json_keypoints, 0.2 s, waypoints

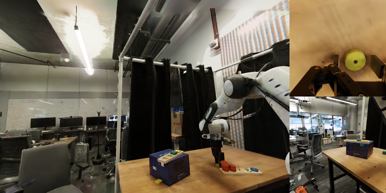R 559 -316 16, -2 0 -100, -86 51 2, 53. Camera -57 508 389, 90 -40 15, -40 -92 -5
{"arm": {"points": [561.6, -316.5, 135.6, 590.8, -334.9, 15.0, 528.0, -297.2, 16.3]}}

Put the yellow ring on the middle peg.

{"arm": {"points": [560.6, -315.5, 133.7, 591.0, -334.5, 13.4, 528.0, -296.6, 14.0]}}
